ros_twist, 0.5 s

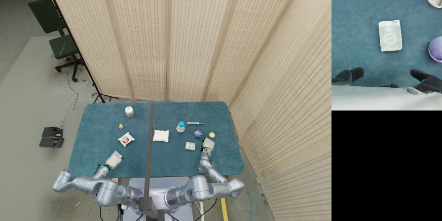R 382 -345 96, 12 40 -91, 96 -30 0, 73, tips -16 89 122, -32 149 129, -32 79 85, -47 75 75, -63 69 70. L 268 314 55, 18 14 -97, 62 -78 0, 30, tips 0 96 112, 19 125 138, 27 73 101, 42 71 88, 56 65 74. Camera -137 -44 1399, 55 -1 -84, 0 -100 1

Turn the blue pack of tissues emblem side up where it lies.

right_twist: {linear: {x: 0.000, y: 0.000, z: 0.000}, angular: {x: 0.00, y: 0.00, z: 0.00}}
right_gripper: {position: 0.080}
right_thumb: {thumb_x: 0.000, thumb_y: 0.000, thumb_z: 0.000}
right_index: {index_x: 0.000, index_y: 0.000, index_z: 0.000}
right_middle: {middle_x: 0.000, middle_y: 0.000, middle_z: 0.000}
right_ring: {ring_x: 0.000, ring_y: 0.000, ring_z: 0.000}
right_little: {little_x: 0.000, little_y: 0.000, little_z: 0.000}
left_twist: {linear: {x: 0.095, y: 0.028, z: -0.010}, angular: {x: -0.02, y: 0.11, z: 0.42}}
left_gripper: {position: 0.080}
left_thumb: {thumb_x: 0.007, thumb_y: -0.025, thumb_z: 0.027}
left_index: {index_x: 0.002, index_y: 0.039, index_z: 0.001}
left_middle: {middle_x: 0.000, middle_y: 0.000, middle_z: 0.000}
left_ring: {ring_x: 0.000, ring_y: 0.000, ring_z: 0.000}
left_little: {little_x: 0.000, little_y: 0.000, little_z: 0.000}
